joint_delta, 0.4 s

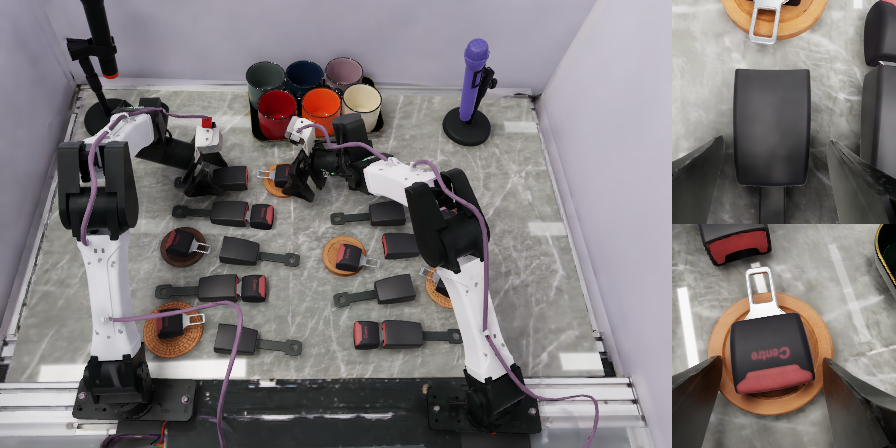R joints 28 142 100 5 -44 -27, 482 66 27, 20 88 -44, 98 -22 0, 74. L joints 4 139 104 -55 60 88, 471 216 28, 8 -87 -49, -100 -9 0, 74. Camera -165 12 963, 49 -4 -87, 2 -100 6

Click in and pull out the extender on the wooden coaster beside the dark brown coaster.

R490496571394448434501 L499497498503501501501
